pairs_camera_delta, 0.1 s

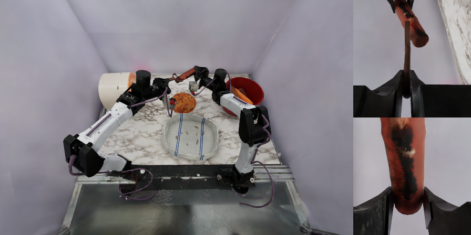R 109 -277 838, -76 -54 37, 0 -57 -82, 40. L -46 -182 719, 72 -35 60, -28 64 71, 10. Camera 853, 0 -49 -87

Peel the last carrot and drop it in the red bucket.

R: position x=-1 y=+3 z=+3 rotation rx=-0.8 ry=+0.2 rz=+0.0 grip=-40 | L: position x=-24 y=+19 z=-1 rotation rx=-2.4 ry=-0.9 rz=+0.5 grip=-10
